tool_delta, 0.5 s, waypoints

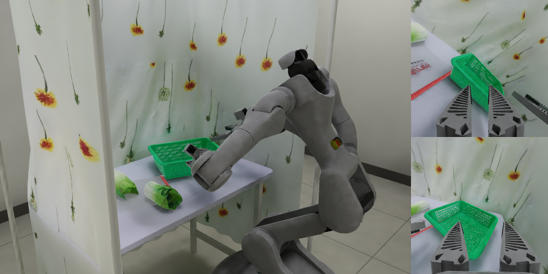R 69 666 1872, -71 37 60, 58 -17 80, 119. L -60 725 1711, -31 31 90, 57 -69 44, 51. Camera 857, 0 34 94, 100 0 0

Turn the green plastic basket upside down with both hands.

R500500500500500500500 L459507503476519437495
